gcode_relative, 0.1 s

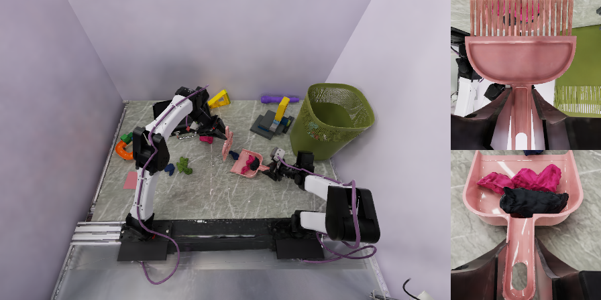R 258 -203 51, 47 77 -43, 86 -50 4, 26. L 360 -12 179, -22 -60 -77, 93 -37 3, 22. Camera -122 7 858, 52 -3 -86, -2 -100 2

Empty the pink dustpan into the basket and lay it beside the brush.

T1 G91 G1 X0.0 Y0.0 Z0.0 A0.0 B0.0 C0.0 S0.0
T2 G91 G1 X-0.3 Y0.1 Z0.3 A0.0 B0.0 C0.0 S0.0
